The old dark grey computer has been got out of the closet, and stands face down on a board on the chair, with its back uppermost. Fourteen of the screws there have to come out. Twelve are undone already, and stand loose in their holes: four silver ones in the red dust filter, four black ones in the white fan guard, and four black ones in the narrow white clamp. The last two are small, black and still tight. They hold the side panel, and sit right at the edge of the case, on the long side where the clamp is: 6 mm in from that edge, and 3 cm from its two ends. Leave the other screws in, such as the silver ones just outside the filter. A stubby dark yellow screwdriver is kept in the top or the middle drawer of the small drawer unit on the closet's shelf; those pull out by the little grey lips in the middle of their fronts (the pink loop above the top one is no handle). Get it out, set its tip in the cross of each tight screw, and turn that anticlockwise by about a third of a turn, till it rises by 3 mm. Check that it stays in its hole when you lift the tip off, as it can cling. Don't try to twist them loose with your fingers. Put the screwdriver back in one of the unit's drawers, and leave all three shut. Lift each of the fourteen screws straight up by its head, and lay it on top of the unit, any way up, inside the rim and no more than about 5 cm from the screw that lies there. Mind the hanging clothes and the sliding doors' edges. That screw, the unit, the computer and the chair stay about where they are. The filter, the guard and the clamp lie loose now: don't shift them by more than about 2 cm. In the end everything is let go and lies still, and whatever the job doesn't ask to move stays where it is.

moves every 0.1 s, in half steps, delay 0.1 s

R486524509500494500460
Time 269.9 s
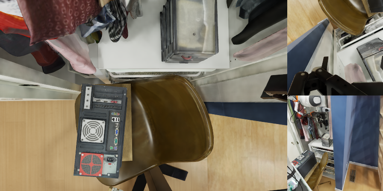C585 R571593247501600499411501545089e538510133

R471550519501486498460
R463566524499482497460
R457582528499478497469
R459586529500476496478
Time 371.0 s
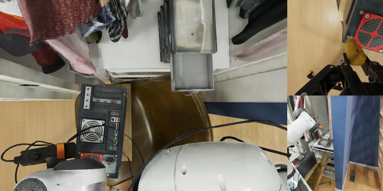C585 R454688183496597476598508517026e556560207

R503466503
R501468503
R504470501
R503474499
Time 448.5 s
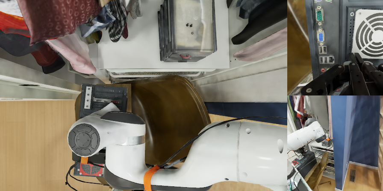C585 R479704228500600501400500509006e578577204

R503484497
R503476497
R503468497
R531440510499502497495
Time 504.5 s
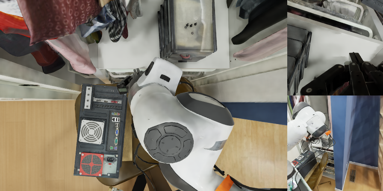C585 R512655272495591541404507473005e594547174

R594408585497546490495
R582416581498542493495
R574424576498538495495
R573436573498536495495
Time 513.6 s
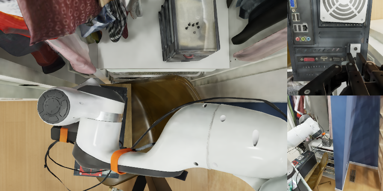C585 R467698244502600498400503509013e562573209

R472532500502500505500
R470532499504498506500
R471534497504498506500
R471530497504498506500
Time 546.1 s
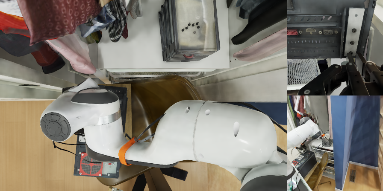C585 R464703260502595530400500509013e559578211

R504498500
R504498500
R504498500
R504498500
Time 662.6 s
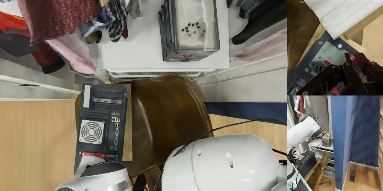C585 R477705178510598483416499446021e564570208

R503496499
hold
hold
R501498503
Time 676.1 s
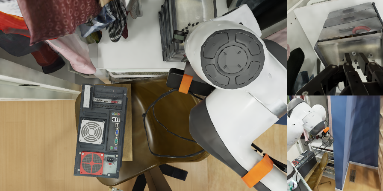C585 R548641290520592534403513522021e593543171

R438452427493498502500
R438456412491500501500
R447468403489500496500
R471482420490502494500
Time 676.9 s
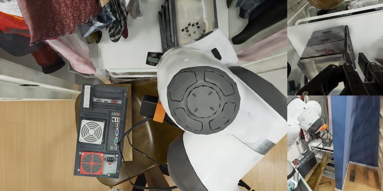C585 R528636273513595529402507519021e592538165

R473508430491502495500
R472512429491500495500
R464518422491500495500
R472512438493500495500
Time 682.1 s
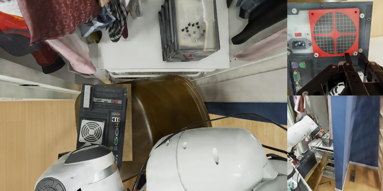C585 R462704199500600499401500511021e557569210

R488504493
R488504493
R490504494
R494504498
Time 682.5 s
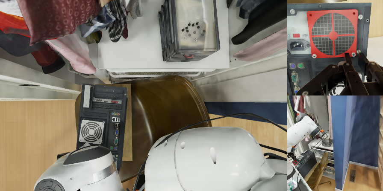C585 R460704199499600499400500510021e556569210

hold
hold
hold
hold
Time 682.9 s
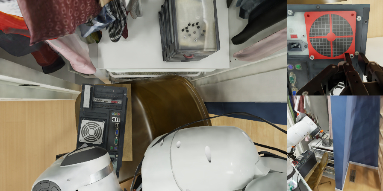C585 R460705199500600500400500509021e555570210

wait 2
R502500501
R502502505
R503504503
R501506503
R502508501
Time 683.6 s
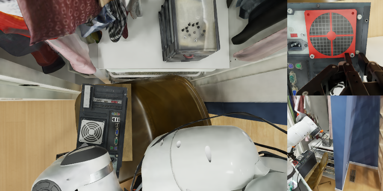C585 R460705199501600500400501509021e555570210

R500508500
R500508500
R500508500
R503510499
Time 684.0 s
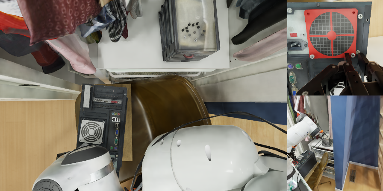C585 R460706199501600500400501509021e555571211

R503510499
R501508498
R500504500
R498504499
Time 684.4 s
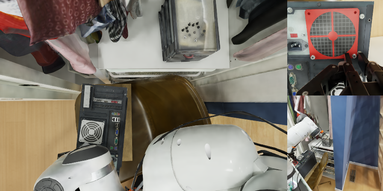C585 R461707199501600500400501509021e555572211

hold
hold
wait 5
R498498499499500502480
R498498499499500502480
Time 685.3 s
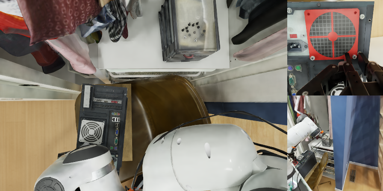C585 R461707199501600500400501509017e555572211

R498498499499500502483
R498498499499500502493
R498498499499500502495
R498498499499500502495
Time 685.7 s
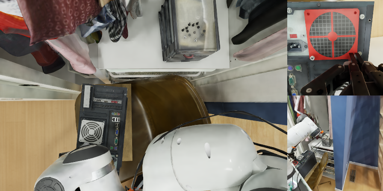C585 R461707199500600500400500509006e555572211

R500500500500500500495
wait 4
R502498501
R502494501
R502492501
R503490499
R504488500
R504486500
R504484500
R504480500
R504476500
R506472500
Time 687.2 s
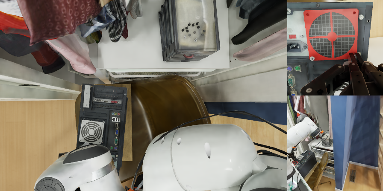C585 R460707199500600500400500509006e555572211

R506460500
R511452500
R545432517
R578418536502500494495
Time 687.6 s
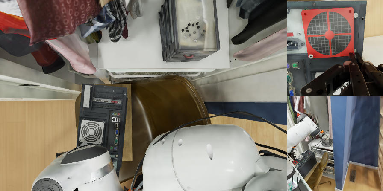C585 R459703200498600500401498510006e558569209

R608402559507500492495
R624392569511502489495
R627386570511502487495
R622382566512500485495
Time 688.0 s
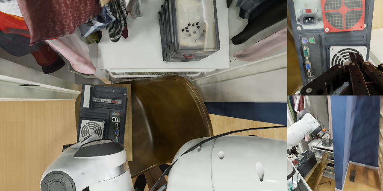C585 R471691212499600504401498512006e569559202

R618382567512500485495
R613386567513500483495
R613388569513500483495
R612392571512502481495
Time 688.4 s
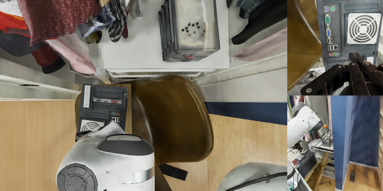C585 R484674226501599511401499513006e579547188

R613394573512502481495
R612396575512502481495
R611400579509502482495
R610402583509504482495
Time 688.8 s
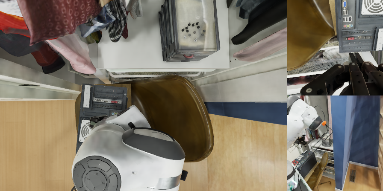C585 R497659239505598518401502515006e584539176

R607402590508504484495
R605402596508504484495
R595414588508504486495
R588426579506504485495
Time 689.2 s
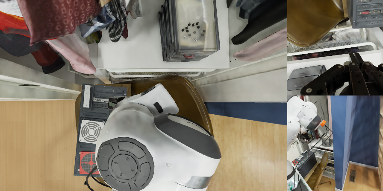C585 R510647253509597524402505517006e588536168

R579436569505504487495
R563450548501504487495
R563454548501504487495
R568456552502504488495
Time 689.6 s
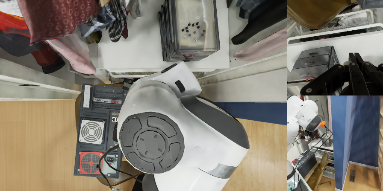C585 R518641263512595528402507518006e589536166

R577454562502504488495
R571462549502504490495
R575472555501504487495
R580480559502506488495
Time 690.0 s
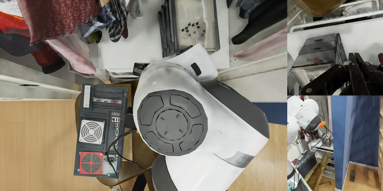C585 R524636271513594530402508519006e590536166

R587484570502506488495
R571484560502504488495
R567496560504502489495
R559504557504502491495
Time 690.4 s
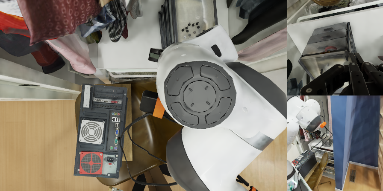C585 R533636279516593532403510521006e590537167

R558510556504502491495
R553512552503502493495
R544508542
R536508535
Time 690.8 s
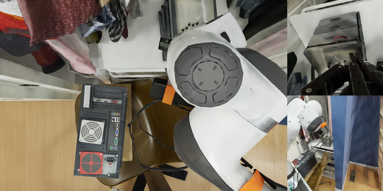C585 R540638286520592533403513522006e589538170

R530510529
R527512523
R526512521
R524512520
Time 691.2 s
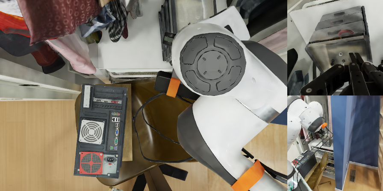C585 R542640289520592534403513522006e589540172

R524512520
R523512518
R520508514
R517504511
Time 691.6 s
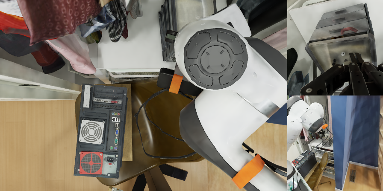C585 R543641291520592534403513522006e590541173

R516502508
R515502506
R515502506
R513502505
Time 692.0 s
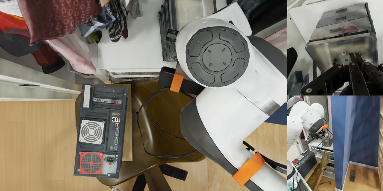C585 R544641291520592534403513522006e590541173

R509500504
R506500500
hold
hold
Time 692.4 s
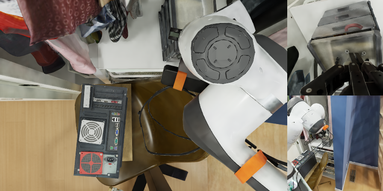C585 R545641292520592534403513522006e590542174

hold
hold
hold
hold
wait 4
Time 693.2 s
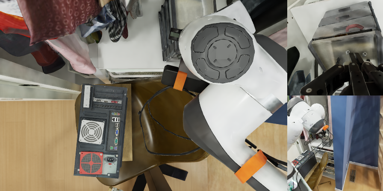C585 R546642292521592533403514522006e590542174

hold
R498498499500500500515
R498498499500500500515
R498498499500500500513
hold
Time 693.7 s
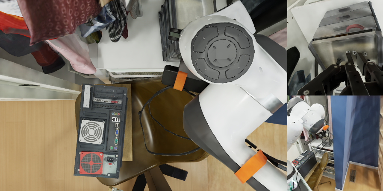C585 R546642292521592533403514522021e590542174

hold
hold
hold
hold
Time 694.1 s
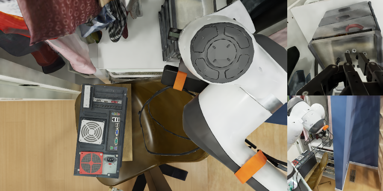C585 R545641292521592533403514522021e590542173

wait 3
R481478471
R461454444497500503500
R449454420494498504500
R449464403492500505500
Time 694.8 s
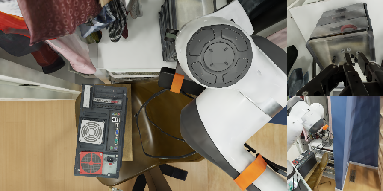C585 R540636288518592533403512520021e591541171

R456482397490500503500
R473494419491502501500
R473506421491504501500
R469516419491504501500
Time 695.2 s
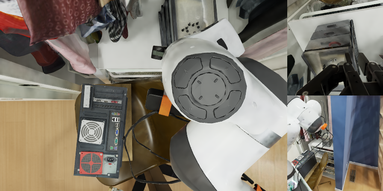C585 R533634277516594530402511517021e592538166

R461520412493504502500
R472516429493504502500
R472520429493504502500
R472526429493504502500
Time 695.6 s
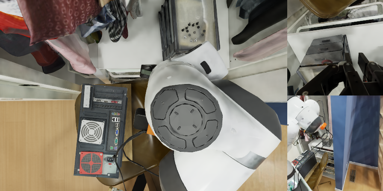C585 R527637266514595526402510516021e592537164

R466534422492504503500
R471526437495504502500
R468530438494504504500
R466534438496504505500
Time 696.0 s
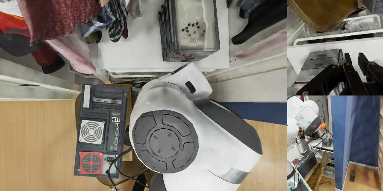C585 R522643257514596523402511515021e592536163

R460540431493504506500
R465532446495504507500
R460536448497504507500
R454542448496502509500
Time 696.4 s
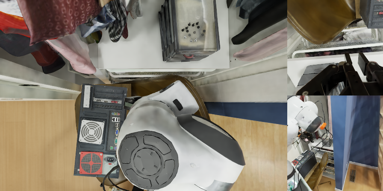C585 R518648247514597519402511514021e592536163

R447552443496502509500
R456544458497502507500
R458548458497502507500
R458550458499500508500
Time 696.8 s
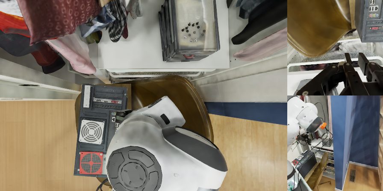C585 R512655238511598514401509514021e591537166

R452558452499500508500
R461546463500500506500
R457548460500502506500
R456552459499502508500
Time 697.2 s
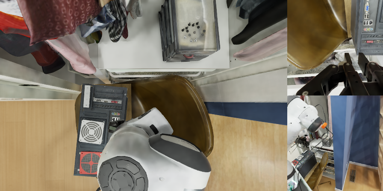C585 R507662231510599511401508512021e589538170

R450560451499500508500
R459548461499500508500
R456548459499500508500
R454552457496500509500
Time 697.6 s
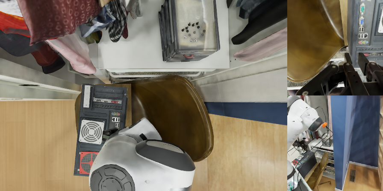C585 R502670224508599509401507511021e586540176

R448560450496500509500
R454548459496502509500
R447550454496502511500
R444554451495502513500
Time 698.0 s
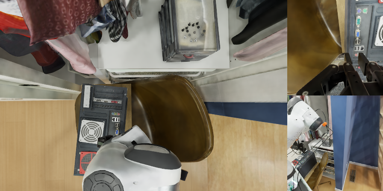C585 R497677217508599507401507510021e583543182

R438562444492500514500
R445550453493500512500
R441552454492502514500
R436554454492502514500
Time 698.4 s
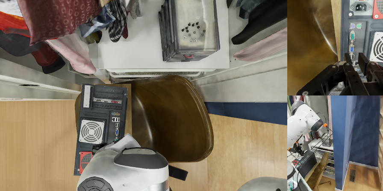C585 R492685210507600504401506509021e580548189

R431562450492502514500
R439550459493502512500
R435548458493502512500
R437542463494502510500
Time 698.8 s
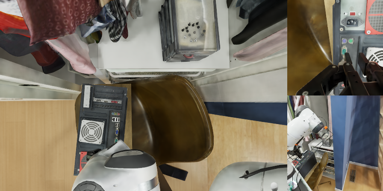C585 R486693203504600502400504508021e576554196

R441540464496504509500
R445538466496504509500
R453532471497504507500
R467532481495504507500
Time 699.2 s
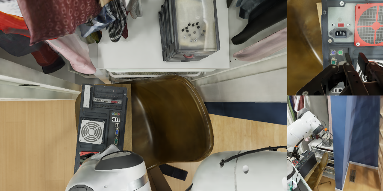C585 R480697199502600501400502508021e573560201

R478530491498504506500
R486530497
R488528498
R488526493
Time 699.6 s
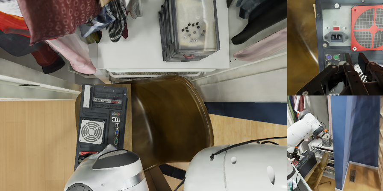C585 R479701200502600501400502508021e571563203

R485526490
R483524489
R483520489
R483514489
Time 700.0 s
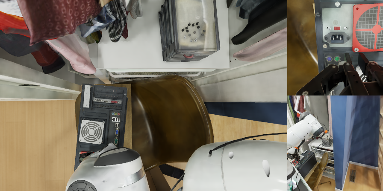C585 R479703200502600501400501509021e571565204

R485510490
R487508489
R487506489
R489506489
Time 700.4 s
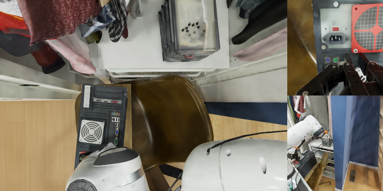C585 R479704199501600501400501509021e571566204

R490504492
R493502497
R496500500
R497498501
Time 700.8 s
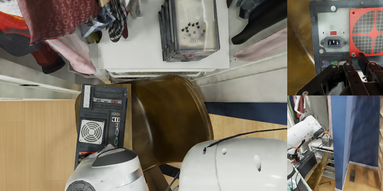C585 R477705198500600500400500510021e570567205

hold
hold
hold
hold
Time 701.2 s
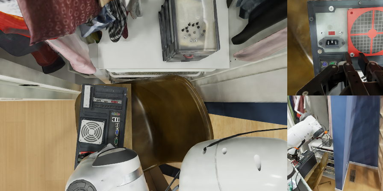C585 R477705199500600500401500510021e570567205

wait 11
R503500499
R501502498
R501504498
R499506497
R499508497
R497508497
R497508497
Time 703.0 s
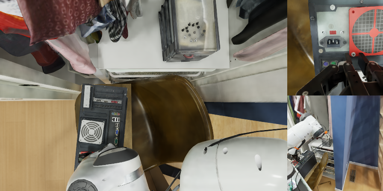C585 R478705199500600500400500510021e570567205

R497508497
R495510496
R495510496
R494508498
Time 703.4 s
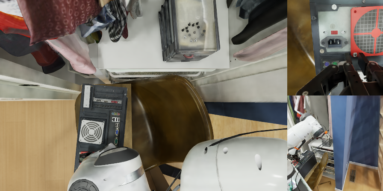C585 R478706199500600501400500510021e571567205

R493508497
R491506496
R491506496
R491506496
R491506496
R493506497
R492506499
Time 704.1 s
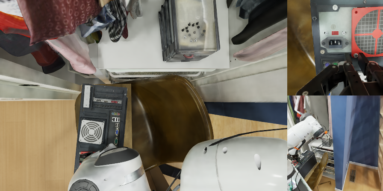C585 R478706198500600500400500509021e570568205

R494504500
R496504500
hold
hold
